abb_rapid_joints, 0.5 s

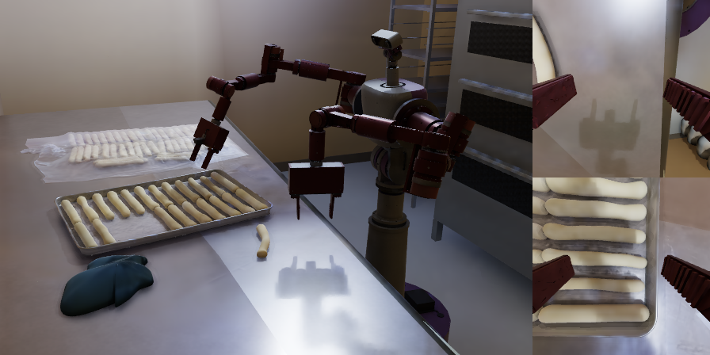R joints 16 66 -5 -69 84 69 30, 715 -220 110, 45 11 -89, 30 -95 4, 92. L joints -29 40 12 -115 -106 89 39, 446 353 101, 0 0 -100, -98 19 0, 92. Base. Camera 983 1789 777, -24 -91 -34, -97 26 0
T_ROB_R: MoveAbsJ [15.6,66.2,-5.4,-69.4,83.7,68.8,30.0], vmax, fine, tool0;
T_ROB_R: g_MoveTo 92.0;
T_ROB_L: MoveAbsJ [-29.0,39.6,12.3,-114.6,-105.7,89.3,38.5], vmax, fine, tool0;
T_ROB_L: g_MoveTo 92.0;
Set_base [0.0,0.0,0.0];

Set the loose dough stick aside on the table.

Set_base [25.3,-4.4,-0.4];
